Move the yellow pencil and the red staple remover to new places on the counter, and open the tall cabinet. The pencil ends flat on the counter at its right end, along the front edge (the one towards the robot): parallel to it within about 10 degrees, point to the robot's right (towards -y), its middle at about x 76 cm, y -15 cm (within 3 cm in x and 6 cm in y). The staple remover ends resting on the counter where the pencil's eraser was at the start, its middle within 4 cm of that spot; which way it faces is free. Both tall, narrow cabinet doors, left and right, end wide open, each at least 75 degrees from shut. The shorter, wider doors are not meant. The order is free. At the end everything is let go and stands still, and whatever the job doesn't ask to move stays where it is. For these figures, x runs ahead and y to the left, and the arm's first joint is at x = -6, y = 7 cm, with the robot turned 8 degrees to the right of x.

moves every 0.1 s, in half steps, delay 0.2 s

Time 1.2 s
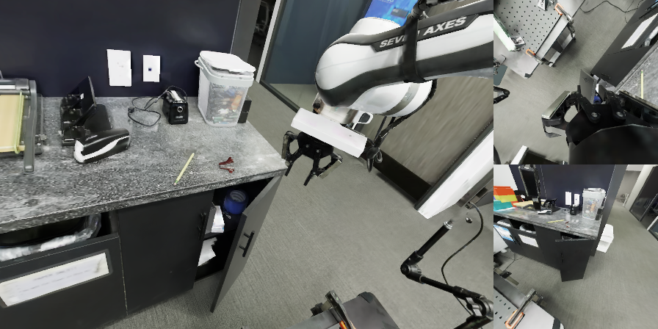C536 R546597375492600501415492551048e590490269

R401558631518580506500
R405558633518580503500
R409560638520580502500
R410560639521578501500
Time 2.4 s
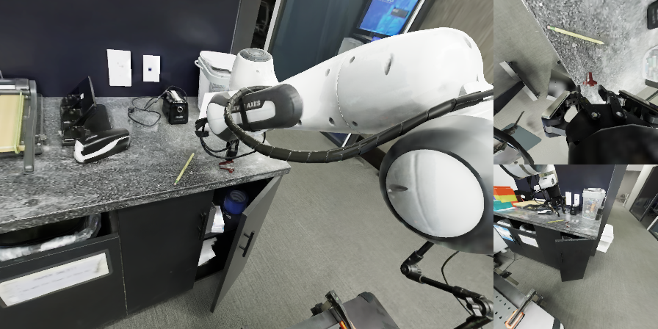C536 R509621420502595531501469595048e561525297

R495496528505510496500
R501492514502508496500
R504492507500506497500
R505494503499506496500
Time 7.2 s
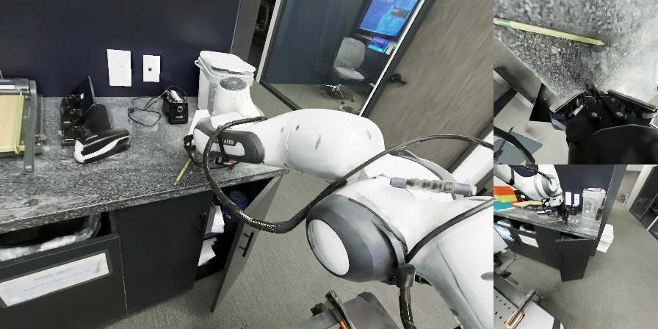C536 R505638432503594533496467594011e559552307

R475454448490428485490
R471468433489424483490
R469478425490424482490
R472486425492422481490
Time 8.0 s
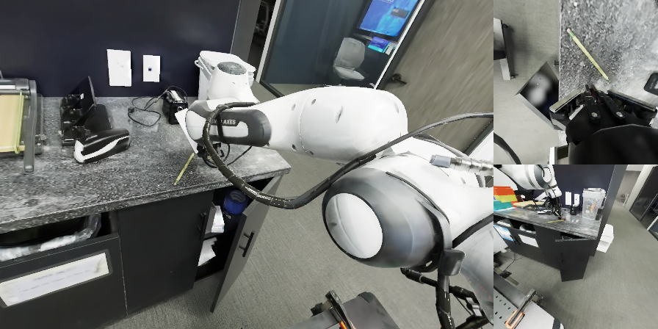C536 R491632420491596525429476567011e559543305

R484490433493420479490
R482490432493420479490
R483490429492420478490
R485490429492420478490
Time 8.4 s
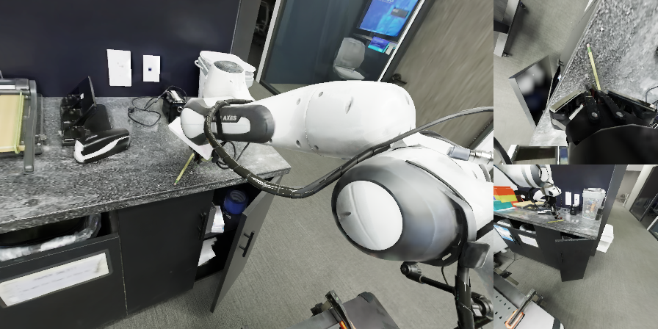C536 R486632414488597521409481538011e560541304

R485490429492420478490
R485488432494420477490
R483488436494420477490
R483488439495420478490
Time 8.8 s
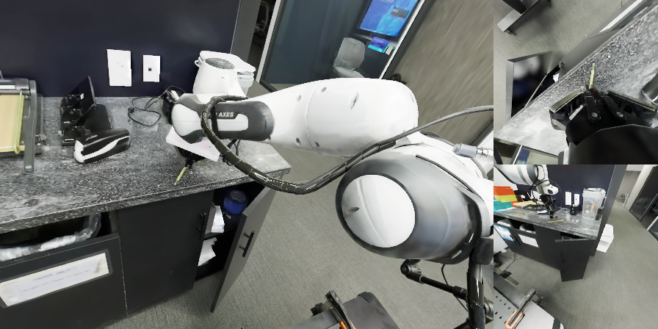C536 R480632404488599512401489495011e559540304

R481488443495420478490
R481490448496424480490
R482494453496426480490
R490498469499448483490
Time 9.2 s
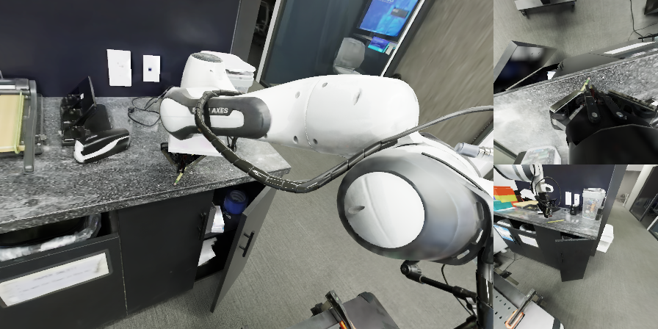C536 R476630397491599506408494461011e558541303

R497502484501470486490
R506502495501486489490
R510502500502492490490
R513500500502496490490
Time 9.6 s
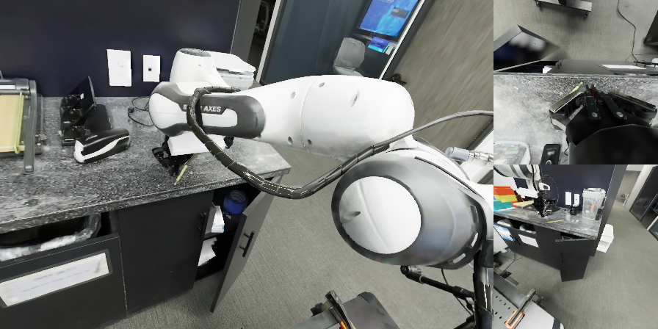C536 R473630393493600503418496443011e556542303

R512500498502496490490
R507498496502498493490
R503498497
hold
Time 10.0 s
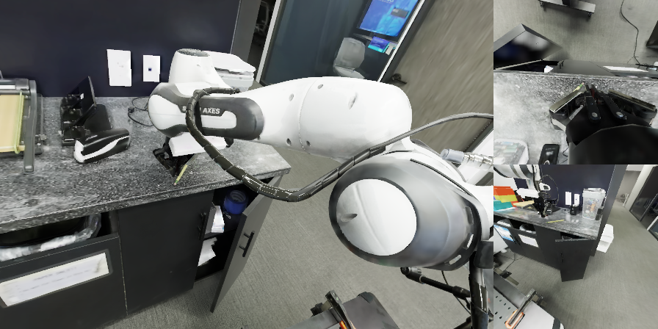C536 R474630393496600504419499441011e556543303

hold
hold
hold
R499514493
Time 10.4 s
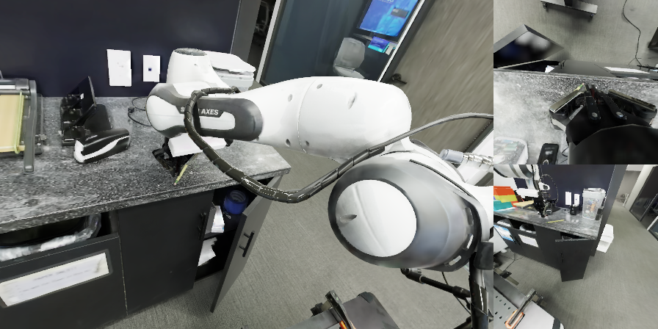C536 R474630393497600504419500441011e556543302

R494528487503502500490
R494544484
R492556484
R494556489
R497552497
R498540501505502503490
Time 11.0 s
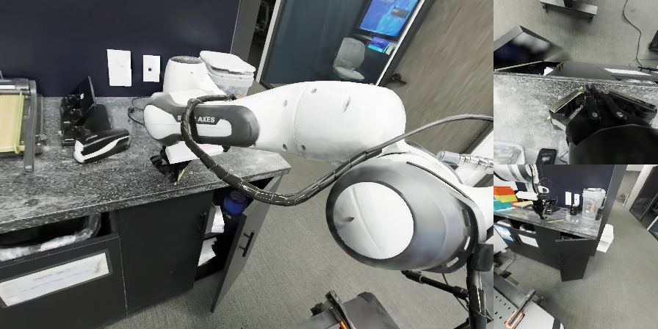C536 R473636390498600503420500441011e555544302

R499530506505502503490
R499520506505502503490
R502512506
R502506506
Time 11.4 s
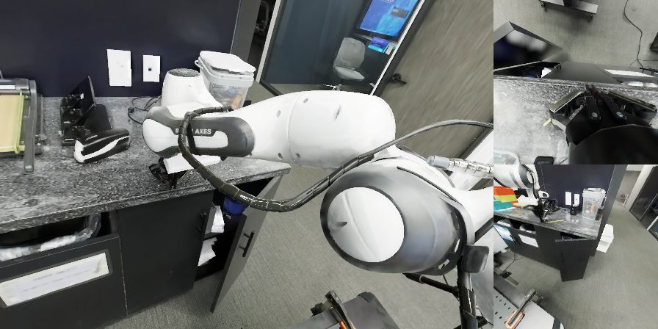C536 R473641390497600504420500440011e555546303

R502504506
R502504506
R502504506
R505504503
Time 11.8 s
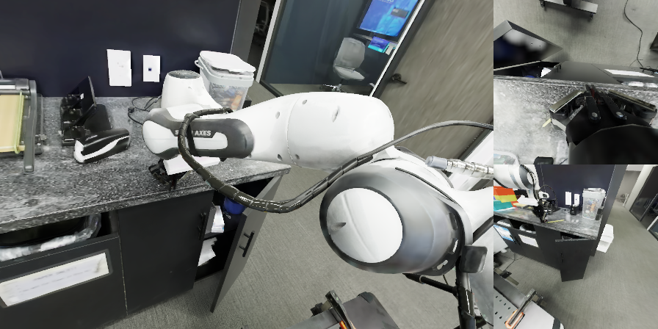C536 R473642390497600504420500441011e555546303

R504500499
R505498496
R506498495
R506498495
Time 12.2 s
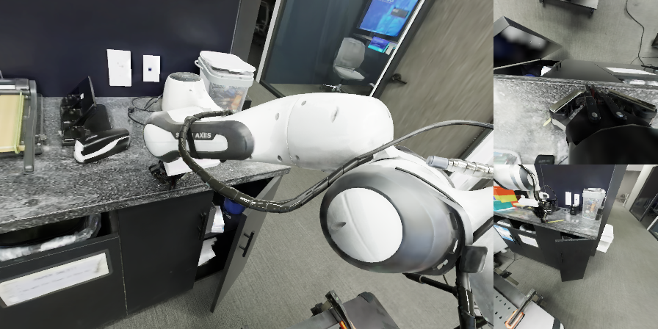C536 R473642391496600506419500441011e555545303

R506498495
R505498496
R503498497
hold
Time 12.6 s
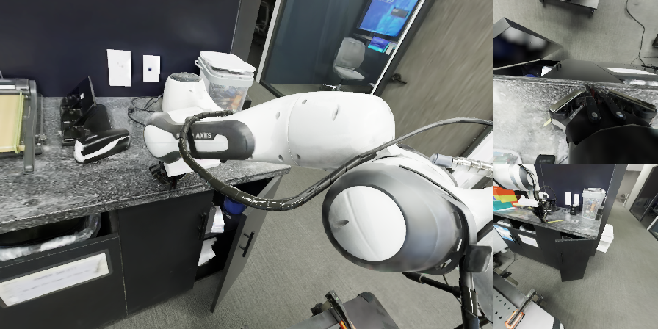C536 R473642391496600506419500441011e555545303

hold
hold
hold
hold
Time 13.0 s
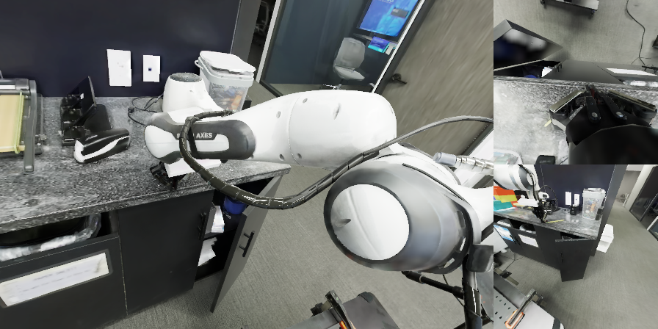C536 R474642391497600506419501441011e555544302

R497498500498500501518
R497498500498500501518
R497498500498500501517
R497500500498500501509
hold
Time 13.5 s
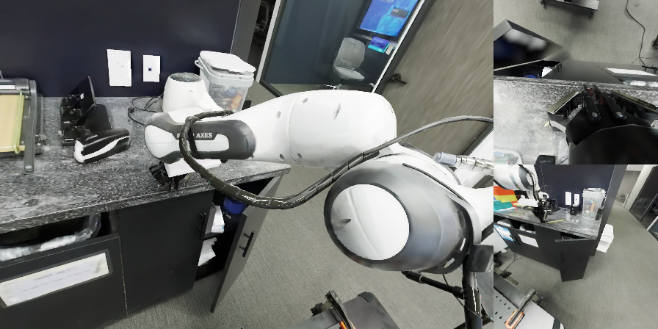C536 R474642391497600506419501441028e555544302

hold
hold
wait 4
R499482498
R502462496
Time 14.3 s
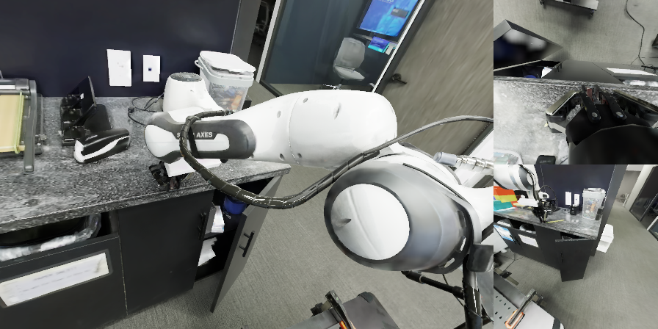C536 R473642391496600506419500441029e555543302

R505432493
R510406487
R516410494503516500500
R522426505508532504500
R528462521514550507500
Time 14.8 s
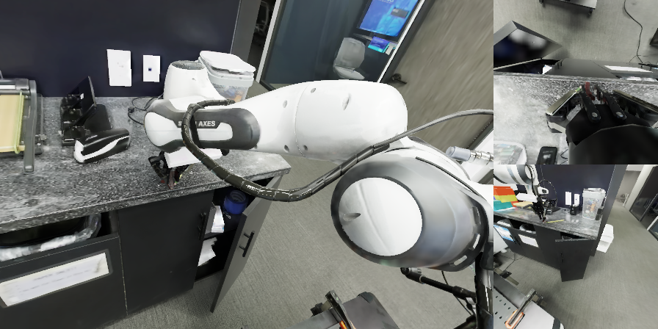C536 R472631392494600507418499443029e556540302

R529492538518560509500
R530512548520564512500
R525520552522568511500
R519520552523568512500
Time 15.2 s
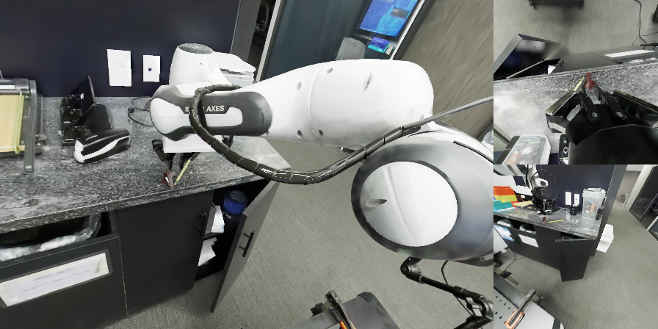C536 R475626398492598516406498466029e558534300

R514516551523568512500
R510514549523562512500
R507514546522558511500
R504514533516538507500
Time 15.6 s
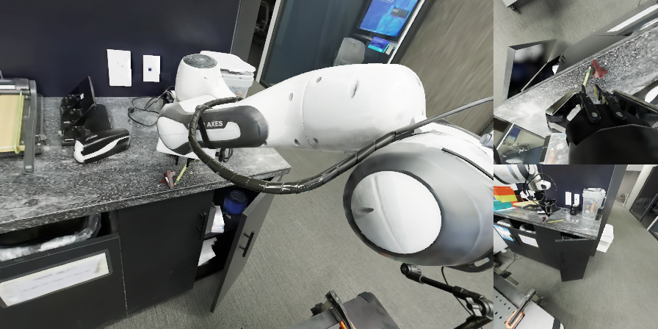C536 R478628407494596529400493503029e556535299

R500510518511522504500
R496508511508510501500
R495504509506504501500
R495504509506502501500
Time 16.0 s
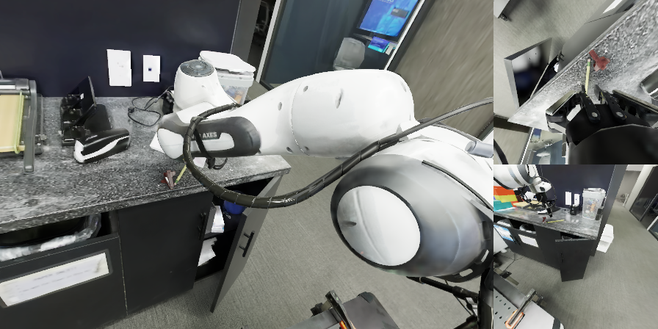C536 R479629409496594533402490516029e554536299

R494504508
R495504507
R495506504
R497504503
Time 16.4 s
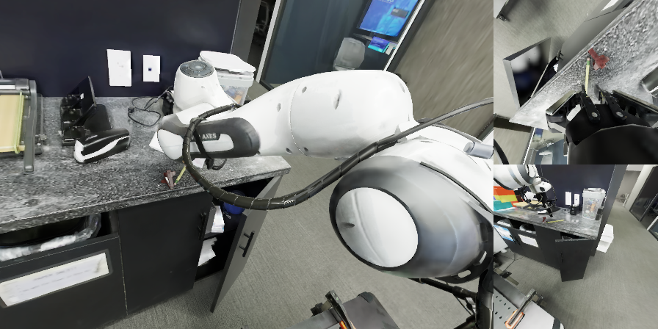C536 R478629409496594534402489516029e554536298

hold
hold
R503498503
hold
